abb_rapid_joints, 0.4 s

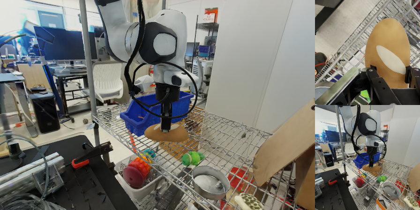R joints 17 27 -6 -129 6 156 46, 527 100 89, 0 0 -100, 64 77 0, 41. Camera 226 -239 352, 58 74 -35, 80 -60 4
MoveAbsJ [16.8,27.4,-5.7,-128.8,5.9,156.2,46.4], vmax, fine, tool0;
g_MoveTo 40.9;

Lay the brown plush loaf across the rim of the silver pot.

MoveAbsJ [16.9,26.8,-5.8,-129.3,5.6,156.0,46.4], vmax, fine, tool0;
g_MoveTo 0.7;
